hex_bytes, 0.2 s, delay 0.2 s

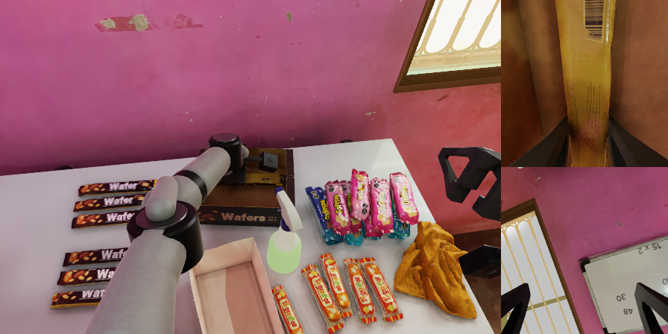R 291 363 310, -14 39 91, -94 -34 0, 89. L -42 757 598, 2 97 22, -3 22 -97, 32. Camera 778, 0 77 64, 100 0 0

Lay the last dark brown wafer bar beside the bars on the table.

8008008008008008000297618127DA7FF8397ECAF0
